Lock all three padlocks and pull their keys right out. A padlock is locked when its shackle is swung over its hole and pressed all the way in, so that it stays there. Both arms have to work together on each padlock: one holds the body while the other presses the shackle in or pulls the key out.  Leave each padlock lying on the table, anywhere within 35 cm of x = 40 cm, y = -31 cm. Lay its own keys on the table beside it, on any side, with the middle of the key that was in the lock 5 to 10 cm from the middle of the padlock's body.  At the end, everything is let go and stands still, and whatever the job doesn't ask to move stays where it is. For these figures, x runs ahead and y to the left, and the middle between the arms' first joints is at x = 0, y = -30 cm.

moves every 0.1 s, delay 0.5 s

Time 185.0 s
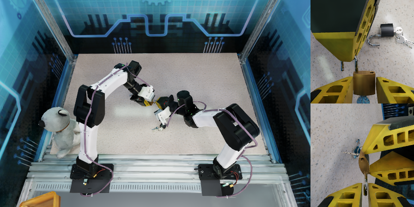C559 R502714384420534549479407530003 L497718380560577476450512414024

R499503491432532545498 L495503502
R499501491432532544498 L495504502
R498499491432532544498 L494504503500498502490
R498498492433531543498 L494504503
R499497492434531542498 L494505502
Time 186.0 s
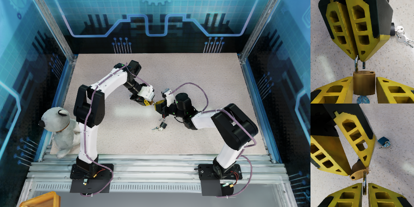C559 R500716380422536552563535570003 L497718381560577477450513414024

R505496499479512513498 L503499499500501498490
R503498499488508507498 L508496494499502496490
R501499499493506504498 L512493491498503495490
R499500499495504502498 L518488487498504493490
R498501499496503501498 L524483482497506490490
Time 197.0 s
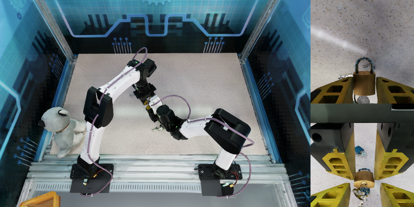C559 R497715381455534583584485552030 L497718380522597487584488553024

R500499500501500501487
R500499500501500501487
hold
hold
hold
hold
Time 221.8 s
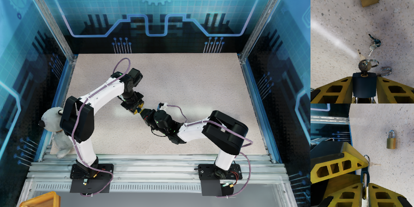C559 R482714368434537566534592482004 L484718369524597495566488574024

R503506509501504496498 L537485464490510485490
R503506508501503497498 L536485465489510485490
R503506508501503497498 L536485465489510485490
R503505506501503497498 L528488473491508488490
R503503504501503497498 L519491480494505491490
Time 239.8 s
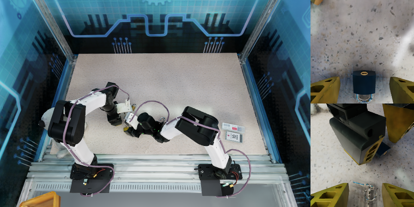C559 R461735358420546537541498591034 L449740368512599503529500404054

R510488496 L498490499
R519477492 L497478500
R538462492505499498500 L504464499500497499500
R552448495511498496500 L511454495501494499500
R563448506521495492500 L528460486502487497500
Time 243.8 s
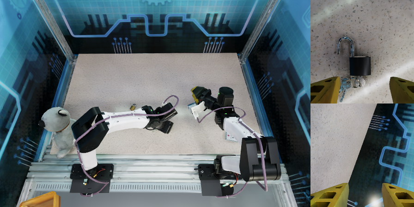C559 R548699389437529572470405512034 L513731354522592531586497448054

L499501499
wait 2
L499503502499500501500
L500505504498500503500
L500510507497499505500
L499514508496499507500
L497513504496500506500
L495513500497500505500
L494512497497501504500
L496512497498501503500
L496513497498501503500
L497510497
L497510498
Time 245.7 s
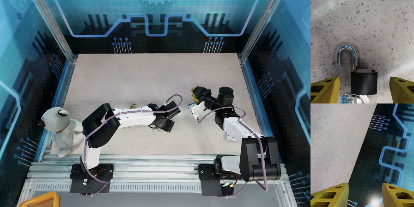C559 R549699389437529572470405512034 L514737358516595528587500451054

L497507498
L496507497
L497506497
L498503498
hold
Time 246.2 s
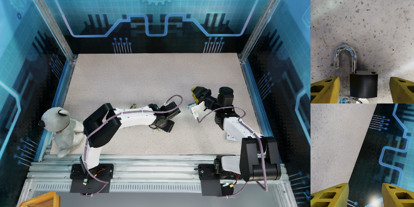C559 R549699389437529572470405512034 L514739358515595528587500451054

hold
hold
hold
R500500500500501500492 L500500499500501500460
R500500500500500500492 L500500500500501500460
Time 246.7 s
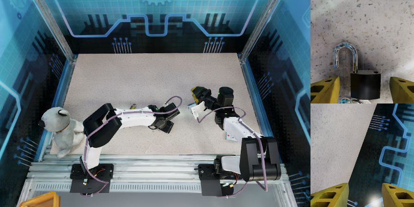C559 R549699389437529572470405512034 L513740357515595528587501451054

L500500500500500500465
L500500500500500500470
L501499500500500500470
L501500500500500500470
L500500500
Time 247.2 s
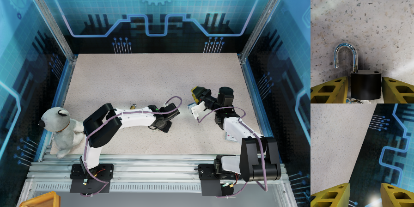C559 R549699389437529572470405512029 L513741357515595528587501450034

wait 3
L500485500
L501470500
L497454505498511499490
L495438511497522498490
R491503496500498499500 L489440516497535495490
R482505492500496499500 L487446516497545493490
R469509486500494499500 L487459512498553492490
R458513480500491499500 L490468509499557490490
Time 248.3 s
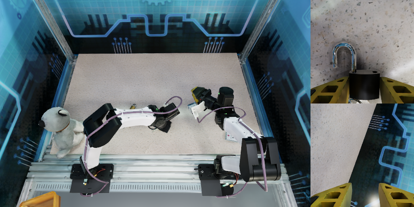C559 R549699389437529572470405512027 L513740357514595527586502449031

R455514478500491500500 L492472507501559487490
R456512480500492501500 L495472508503559483490
R457512482501493501500 L496474508505559480490
R457515484500493501500 L496479507506559479490
R456518488499493501500 L495484505507558477490
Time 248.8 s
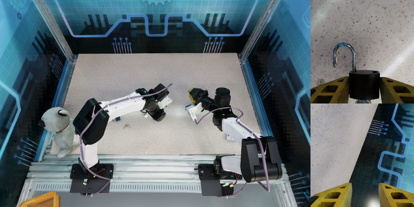C559 R542700387433530568469406510027 L505728367525596514561496421032

R455517491499493501500 L494485503508557475490
R463514500499495500500 L497483499507548476490
R471507509499497500500 L500481496506540477490
R483497514 L505481489503528483490
R489491512503501502500 L507482486499518487490
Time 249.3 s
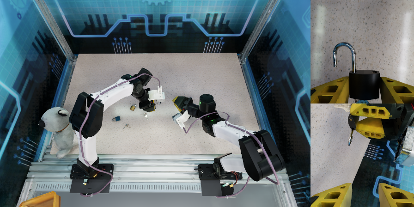C559 R523705377423529557467406504027 L499723378544590498501497400032

R493493505 L507483485497510491490
R493497503 L507485487495505493490
R494497502 L506486489494503495490
R494498502 L506486489494502495490
R495498502 L505488490494501496490
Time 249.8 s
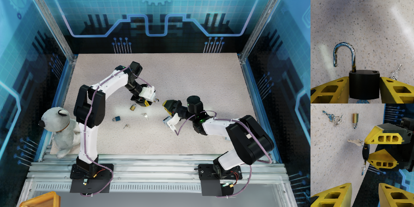C559 R512712376420533550465407506027 L496723384555582484457512411032

R496498503 L503493491495501497490
R498498502 L501496494497500499490
R499498501 L501497497
hold
hold
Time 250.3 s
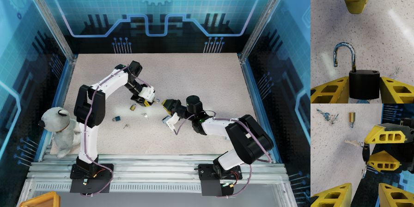C559 R511711377420532551466406505027 L497720383558579480450515415032

hold
hold
hold
hold
R500501501496501502500
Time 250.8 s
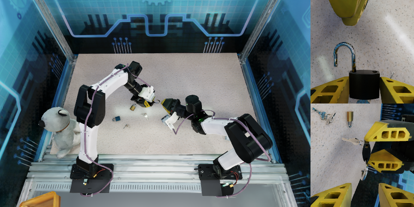C559 R510710378420531552466406504027 L498719380560577476450512414032

R500501501493502504500
R500502502488504508500
R500504503483505510500
R496507506480506511500
R493507509480505510500
R493507507483504508500
R494509504488501505500
R495511501491500502500
R494512500493498500500
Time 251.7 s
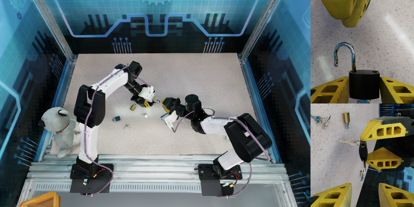C559 R510710379420530552474405515027 L498719380560577476450512414032

R492509500495497500500
R492508500496497500500
R492510498496497499500
R495510497496497499500
R497507496496497499500
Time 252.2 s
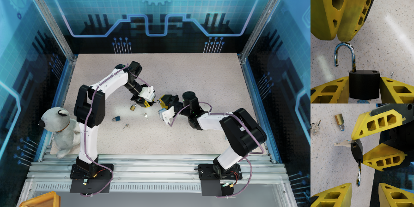C559 R507711383420531552483406529027 L498719380560577476450512414032

R499507496497498499500
R499507495497498499500
R499508495496498499500
R499508495496498499500
R500508495496498499500
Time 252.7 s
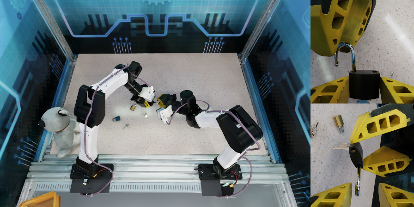C559 R505711384420531551483406530027 L498719380560577476450512414032

R499507496497498499500
R499505496
R499503497
R500501498
hold
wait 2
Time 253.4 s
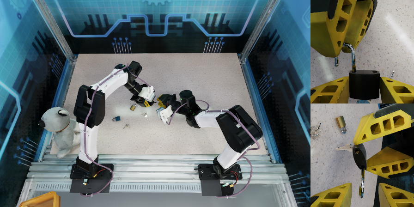C559 R505713384420533550482407532027 L498719380560577477450512414032

hold
R501501500501500500474
R501502500501500501474
R500502500501500501491
R501502500
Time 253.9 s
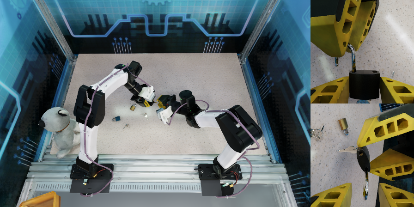C559 R504713383419533549481407532027 L498719380560577477450513414032

R501503499495502504500
R501503499489505507500
R501505498476510515497
R502506497466515522497
R501507495455520529497 L500501500
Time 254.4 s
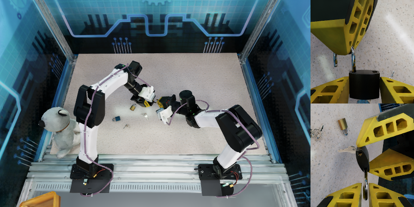C559 R504713383419533549482407532004 L497719380559577477450513414032

R501507494447523534497 L499501500
R501506493442526537497 L498502501
R500506492438527539497 L498502501
R499505492437528540497 L498503501499500501490
R499504492436529540497 L498503501
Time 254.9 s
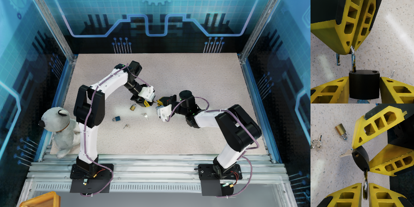C559 R504714383419533549494413548004 L497719381559577477451513414032

R498502493435529540497 L497504502
R498501493435530540497 L496504502
R498499493436529539497 L496504502500500502490
R499498494438529538497 L497505502
R500498495442527535497 L497505501
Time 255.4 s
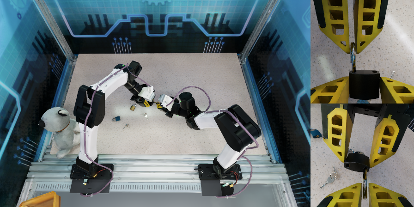C559 R504715381421533551546478586004 L497718380560577477451512414032

R501498495446525532497 L498505501
R502498496455521526497 L498504501
R503498496463518521497 L498504501
R504499497473513515497 L500503499
R504500497481509510497 L502502498500502500490
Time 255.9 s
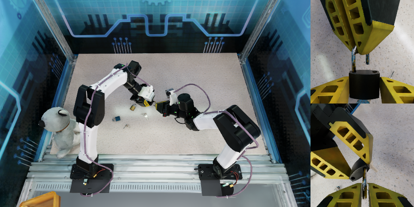C559 R502715379422535552562555556004 L497719381560577477452512413032

R502502497488506505497 L506498495499503498490
R500503498492504502497 L511495492499504496490
R498504498494503501497 L516490488499505494490
R496505498494502500497 L523486484498506492490
R494506499497501499497 L530481478498508489490
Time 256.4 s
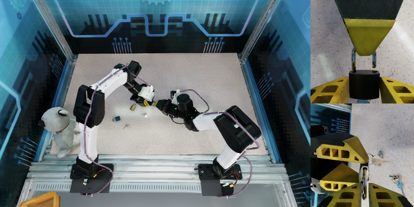C559 R500713379422536551543590501004 L497719381559577478452512413032

R491507499500499497497 L537475474497510487490
R490507500503498496497 L539472472497511485490
R490507500505497495497 L541470471497511484490
R490505500503498496497 L541469472497511483490
R490505500501498497497 L541469472497511483490
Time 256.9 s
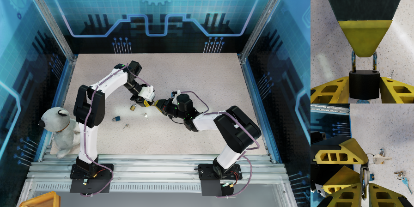C559 R500713378422537551537592491004 L497719380559577477451512413032

R491504499501498497497 L542468471496511482490
R491504499501498497497 L542468471496511482490
R493503500502499497497 L531475479497509486490
R496502500 L521482486498506489490
R498501501502500498497 L511489493499504492490
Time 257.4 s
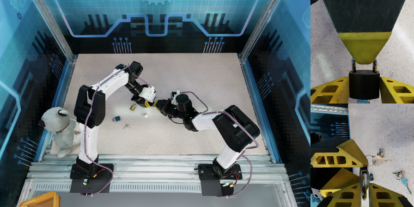C559 R500714379422537551538592490005 L498719380558578477451511414032

R500500501 L502496500499501496490
R501500501502501498497 L497499503500500497490
R502499501502501498497 L493502506500499499490
R502500501502501498497 L495502504
R502500501502501498497 L496502504
R502500501502501498497 L496502504
R502500501502501498497 L496502504
R502500501502501498497 L496502504
R502500501502501498497 L496502504
R502500501 L496502503
R502500501 L496502503
R503500500 L497502503
R503500500 L497502502
R503500500 L497502502
R503501500 L497502502
R503501499501500499527 L497502502
R503501499501500499527 L497502502
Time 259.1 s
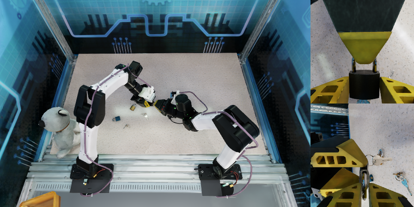C559 R499714379423537552538592491004 L497719380558578477450512414032

R503500500501500499519 L498502501
R502497501 L504502497
R501496500 L507502494
R500496500 L506502495
R507493496502501502500 L506502495
R514490493502502503500 L505502496
R521485487506503502500 L503502498
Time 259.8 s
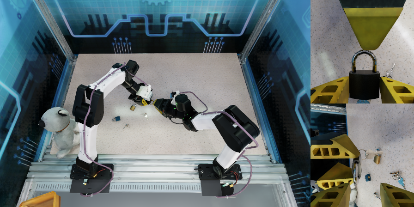C559 R500715378424539551541591491030 L494719383559578479452513413032

R527481487510504501500 L501502499
R521482490516503495500 L500501500493491504490
R514485495521503490500 L500499500488484507490
R506490500523502485500 L500499500481472513490
R503497499523502482500 L499500500476463518490
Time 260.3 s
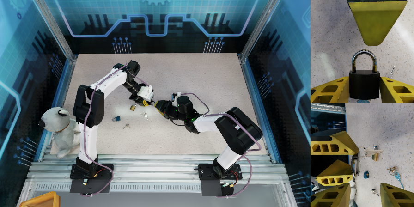C559 R502715375424539551541591491030 L496719382559578478451513414032

R500501499523501480500 L497502499472456522490
R500502500523502479500 L495503499470452524490
R499502501523502478500 L493504499470449524490
R499501502523502477500 L492505499471448524490
R499500503523502477500 L491505499472447524490
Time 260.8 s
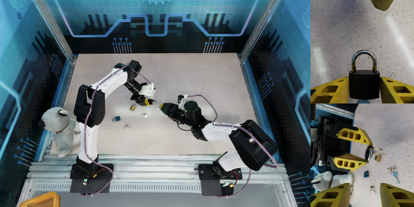C559 R508708371427533559547588510030 L497719382558579479465501406032

R499499504523502477500 L492504500473446524490
R498498505523502477500 L492504501475445524490
R496497505522502477500 L492504501476445524490
R495496506522502476500 L491504500478444524490
R494496507522502476500 L491504501479443524490
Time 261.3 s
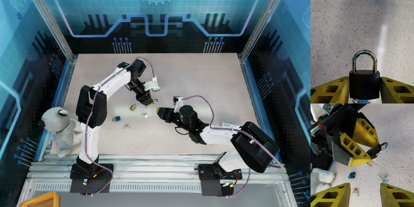C559 R506708369432532566565568534030 L497718380550584480522465409032

R493495509522502476500 L490504501481442523490
R492496510521502476500 L490504502482442523490
R491498510520502475500 L490504502484442523490
R491498510520502475500 L490503503485441523490
R491501513515503480500 L489503502488449520490
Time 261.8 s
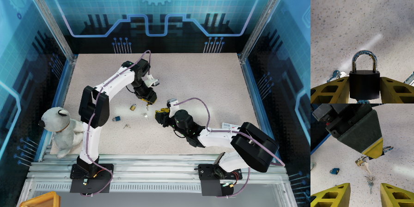C559 R505709368438532572578540549030 L498718379542589482573455449031

R492504517510504484500 L488503502491456518490
R493502515506504491500 L487503502495471514490
R494499511504504495500 L488503503498482511490
R496499508503503498500 L489503502500491509490
R496499507502503499500 L490503502501495507490
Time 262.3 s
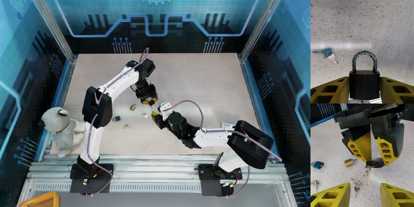C559 R502708368446530578582499557030 L500717379532594485593472523031

R495499506 L491502502501497507490
R495498506 L491502502501498506490
R495497505 L492502502501499505490
R497497503 L494502501501500504490
R498497502 L496501501
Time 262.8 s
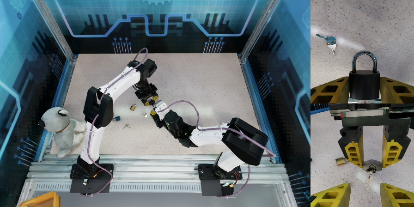C559 R502709371450530581582487556030 L500718379528595486584483551031

R499498501 L498500500
R498497500
R498497500
R499497500
hold
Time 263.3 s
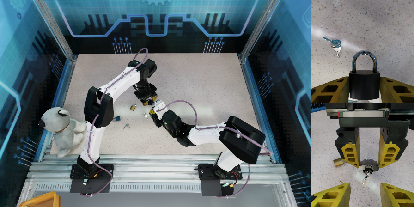C559 R501710372452530582583485554030 L498718380523596487584487553031

hold
hold
R498502505
R496503511499500500500
R494506515498501499500
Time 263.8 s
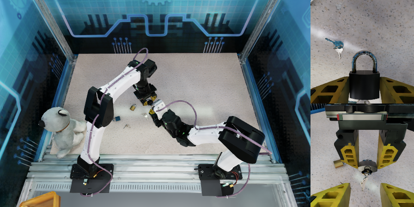C559 R501709372452530583583485554030 L498718380522597487584488553031

R495508515
R496509513
R498510510497500498500
R497508508
R497506508
R498510508497499498500
R498512507497499498500
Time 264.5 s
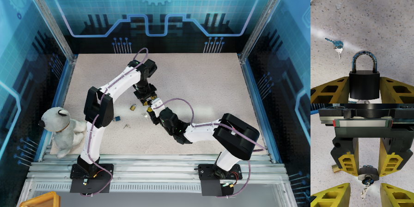C559 R498710376453530583584485552030 L498718380522597487584488553031

R498510506497499498500
R499508503498499498500
R501507502
R502507501498498499500
R502507501498499499500
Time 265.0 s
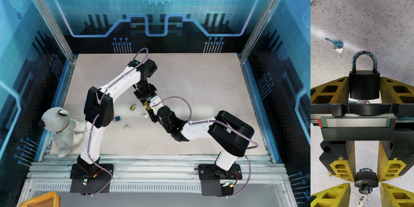C559 R497711379455530584585485551030 L498718380522597487584488553031

R502507501498498499500
R501506500
R500505499
R500504498
R500504498
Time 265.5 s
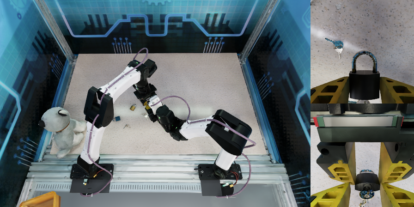C559 R496712380456531584585485551030 L498718380522597487584488553032

R501504499
R502503499
R502503499
R502502499
R502502499
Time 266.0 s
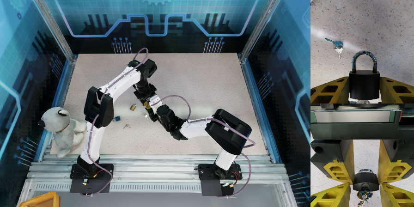C559 R496713381455532583584485552030 L498718380522597487584488553032

R502502499
R502502499
R502502499
R502502499
R501502500
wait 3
R500500500500500499470
R500500500500500499470
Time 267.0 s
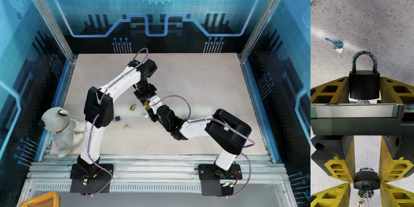C559 R496714381454532583584485552030 L498718380522597487584488553032

R500500500500500499485
R500500500499500500485
R500500500499500500485
hold
hold
hold
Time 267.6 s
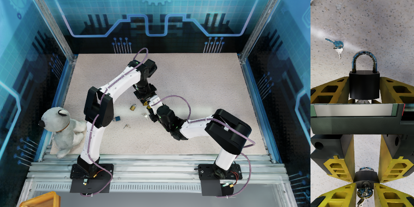C559 R496714381454532583584485552016 L498718380522597487584488553032

hold
R501498498 L499501502
R501496497 L498502503501499500490
R503493493500500500490 L497503504
R504490490 L496503506501499501490
R505487486 L495504507
R507484483502500502490 L494505508502498501490
R508483482502501503490 L494505507
R508483482502501503490 L495506506
R507484485502502503490 L495506506
R506485488502503503490 L495506506
R505488492502503503490 L496506506
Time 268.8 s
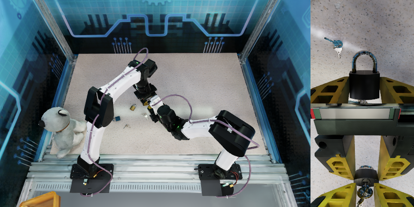C559 R498712379454534582583485553016 L498718380522597487584488553032

R504490495502503503490 L496505506
R503491497502503503490 L496505505
R503491498502503504490 L496505504
R502490498503503504490 L496505502
R502489498503503505490 L497503501
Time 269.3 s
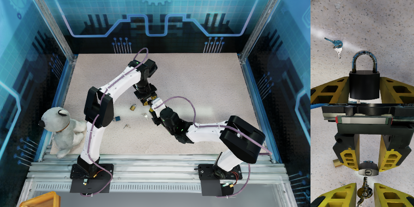C559 R500709374453534581582484555016 L498718380522597487584488553032

R501489499503502504490 L499502500
R500489501503502504490
R499491502502501504490
R498494501502500503490
R498496500
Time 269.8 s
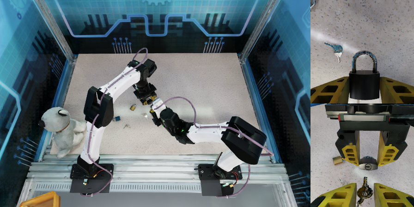C559 R500709373454536581582484554016 L497719381522597489584487553032

R498497500
hold
hold
hold
hold
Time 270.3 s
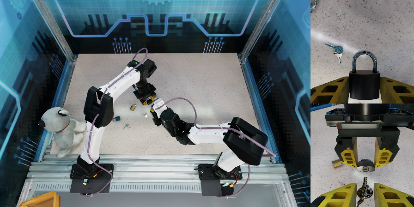C559 R501707373455532583584485552016 L497719381521597489584487553032

R504508498498502501490 L502501505505507500490
R508515497496504502490 L504502511510513500490
R515527494493507504490 L507503520519523501490
R520535494491510505490 L510505526525531502490
R521540497491512506490 L512504530530536504490
R519544502490513506490 L516499533533539505490
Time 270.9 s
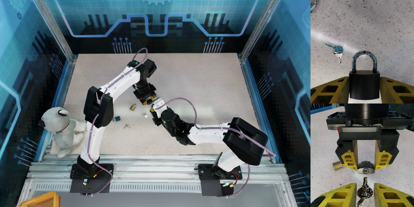C559 R501707373454531583584486552016 L497719381521597489584487553032

R513544512491514504490 L519496535535541507490
R508541521492514502490 L520493538536542508490
R501534531495513501490 L518503538532539510490
R495525541497513500490 L517513537528536512490
R492517539498511500490 L514520528518525510490
